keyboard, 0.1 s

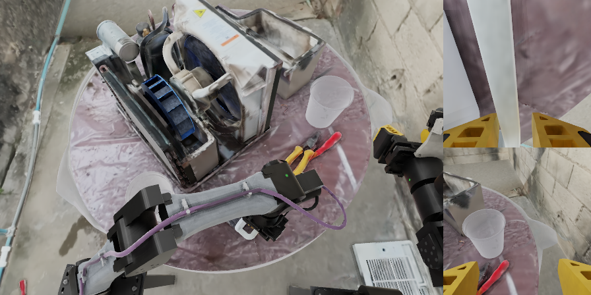R 328 453 242, 17 32 93, 98 0 -18, 59. L 63 694 106, -8 98 -19, 73 -8 -68, 20. Camera 736, -4 90 43, 100 5 0

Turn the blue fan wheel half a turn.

R> x1 L> r4 w1 x1
